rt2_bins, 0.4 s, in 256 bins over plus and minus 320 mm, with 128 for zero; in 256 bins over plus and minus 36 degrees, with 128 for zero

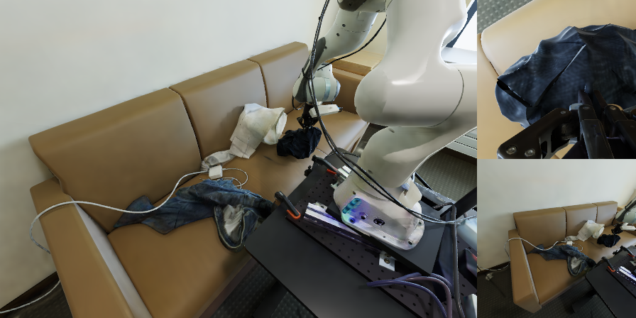R 387 -410 215, -1 1 -100, 49 87 0, 9. Camera 3 495 876, 51 -51 -69, -71 -70 0

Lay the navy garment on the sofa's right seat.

0 128 128 129 128 128 128 255
